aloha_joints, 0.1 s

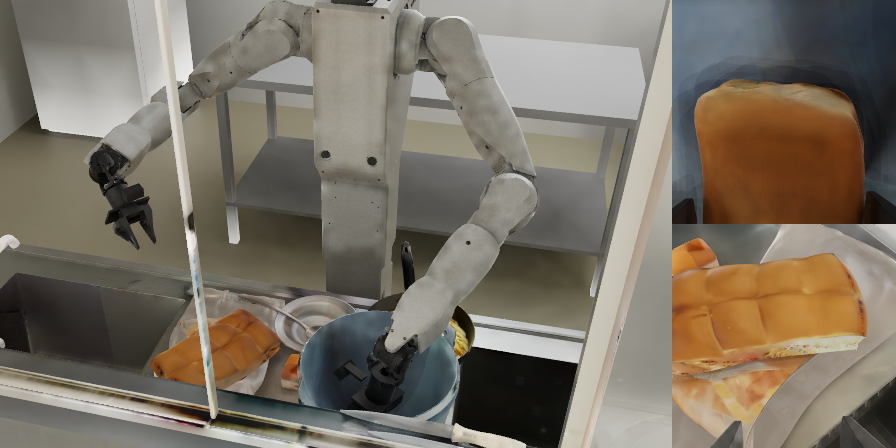R joints 17 -50 -16 105 -21 -24 61, 491 -395 283, 47 67 -58, 82 -57 0, 40. L joints 55 33 -76 -57 -13 -3 61, 692 192 61, 5 -21 -98, -91 39 -13, 69. Torso joints -68. Base. Head 0 56. Camera 1793 431 1342, -79 -22 -56, -27 96 0
[0.953, 0.568, -1.329, -0.996, -0.232, -0.053, 1.071, 0.77, 0.303, -0.875, -0.278, 1.837, -0.373, -0.420, 1.065, 0.45, -0.068, 0.000, 0.000, 0.000, 0.000, 0.982]

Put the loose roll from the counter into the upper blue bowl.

[0.952, 0.571, -1.329, -1.008, -0.231, -0.050, 1.073, 0.77, 0.303, -0.875, -0.278, 1.837, -0.373, -0.420, 1.065, 0.45, -0.068, 0.000, 0.000, -0.001, 0.000, 0.984]
